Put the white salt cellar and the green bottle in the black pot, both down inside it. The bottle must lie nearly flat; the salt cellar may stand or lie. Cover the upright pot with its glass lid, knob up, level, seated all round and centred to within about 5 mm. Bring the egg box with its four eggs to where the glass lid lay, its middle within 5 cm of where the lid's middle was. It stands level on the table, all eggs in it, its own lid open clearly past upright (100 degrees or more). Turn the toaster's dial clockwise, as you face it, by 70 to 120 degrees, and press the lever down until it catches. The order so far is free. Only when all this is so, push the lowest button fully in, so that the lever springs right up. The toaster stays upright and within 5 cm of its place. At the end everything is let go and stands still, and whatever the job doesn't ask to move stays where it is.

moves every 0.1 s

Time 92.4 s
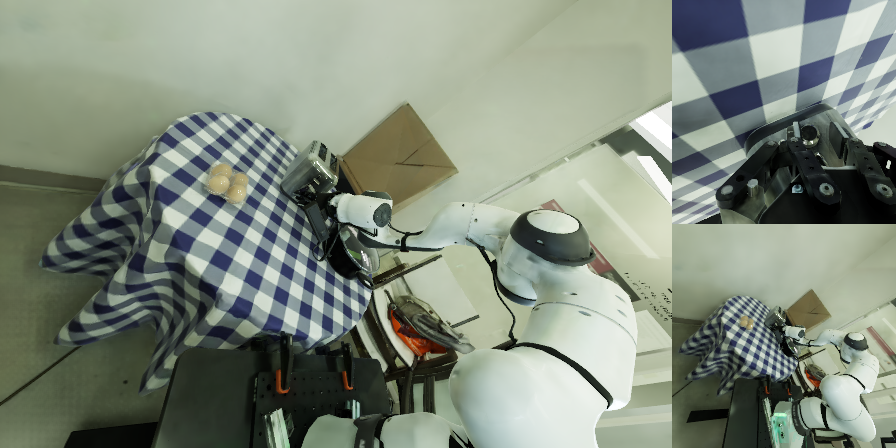C527 R558602418465573559411455504034e632484325

R503457454495502481494
R503456459494502477493
R502454465495503475500
R501450469495502477494
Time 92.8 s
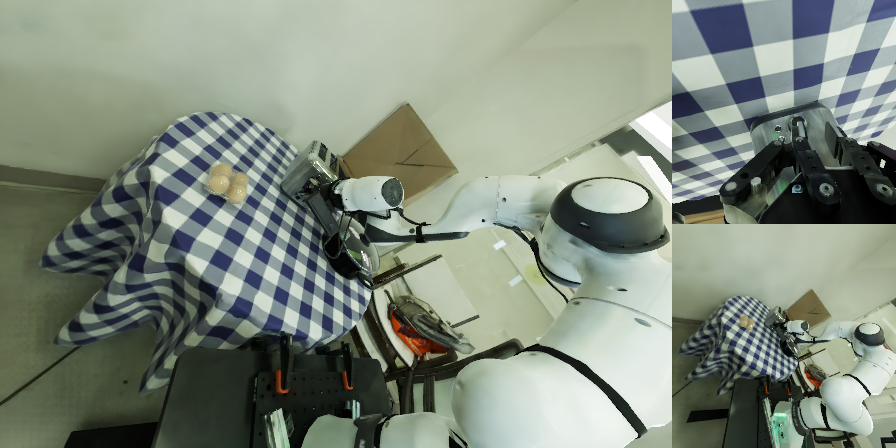C527 R558593411483581556404473509026e617466316

R503451469495502478500
R507456468492502479493
R510461467489502479500
R510464479483500481487
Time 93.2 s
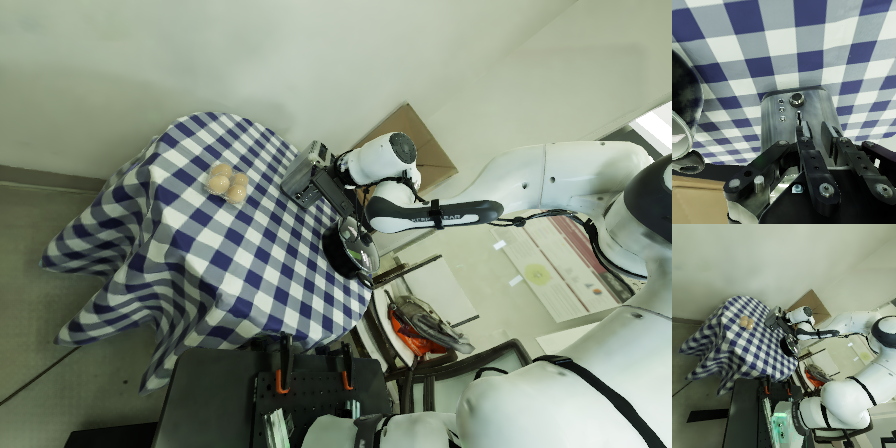C527 R557579409501585553402492515018e606454304

R507465492479499482491
R505481517476494492483
R502496539475491502491
R501511546479489509493
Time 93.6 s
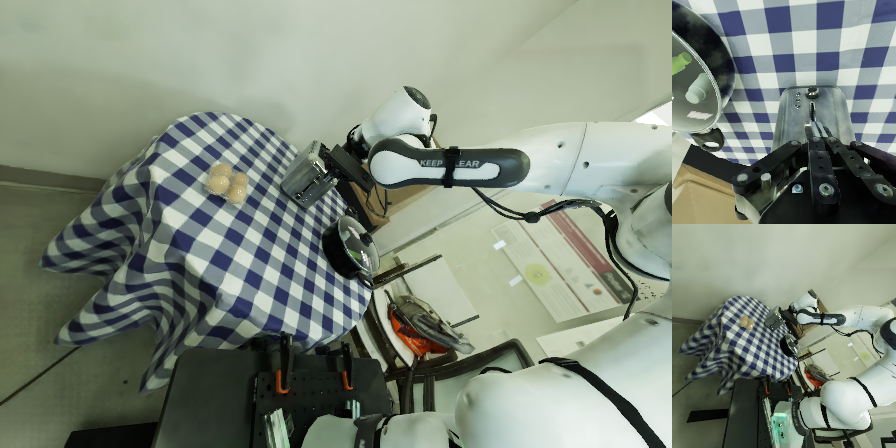C527 R560567411514593533402510515000e605452301

R499522545483490513500
R494525531488492512500
R489521517492494510500
R487513508495495507500
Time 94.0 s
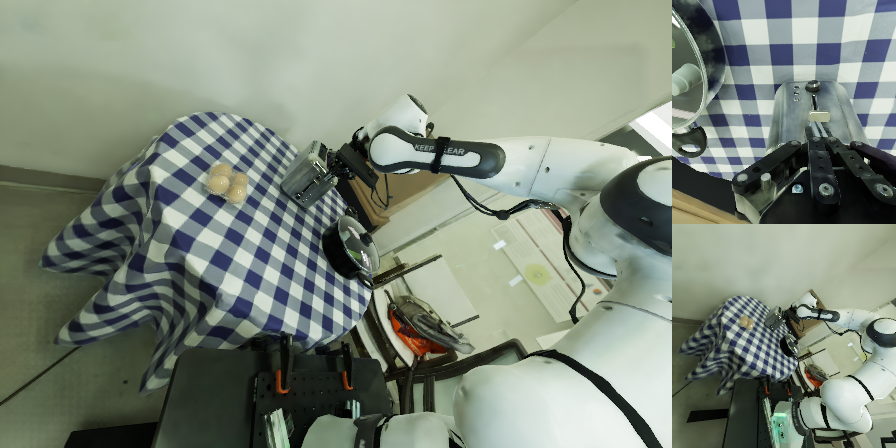C527 R562572420506597524400504509000e610459310

R487507502497496505500
R490503500497497504500
R492503500498497504500
R495504501498498503500
